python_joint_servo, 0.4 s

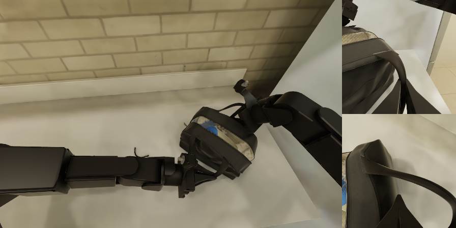R joints -118 59 108 -83 -105 15 62, 639 -312 163, 46 36 -81, 62 -78 1, 0. L joints 101 -10 -106 99 98 -7 6, 468 -211 125, -5 -99 -16, -100 5 2, 7. Torso joints 140. Base. Camera 340 -90 569, 63 -3 -78, -5 -100 0
right.servo_j([-2.051, 1.027, 1.877, -1.452, -1.830, 0.263, 1.085])
right.gripper.move(0.000)
left.servo_j([1.765, -0.171, -1.855, 1.723, 1.718, -0.117, 0.107])
left.gripper.move(0.007)
torso.move(0.140)
base.move(0.000, 0.000, 0.000)

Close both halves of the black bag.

right.servo_j([-2.060, 1.041, 1.879, -1.519, -1.834, 0.221, 1.088])
left.servo_j([1.783, -0.151, -1.839, 1.677, 1.734, -0.135, 0.091])
left.gripper.move(0.000)
base.move(0.000, 0.000, 0.001)
